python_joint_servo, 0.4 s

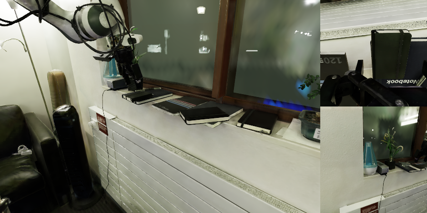R joints 6 7 4 -108 -7 130 24, 649 90 77, 24 -5 -97, 17 99 -1, 88. Camera 189 -489 250, 69 64 -34, 68 -74 -2
arm.servo_j([0.097, 0.130, 0.068, -1.891, -0.120, 2.265, 0.418])
arm.gripper.move(0.088)

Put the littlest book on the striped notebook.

arm.servo_j([0.098, 0.215, 0.058, -1.891, -0.134, 2.364, 0.426])
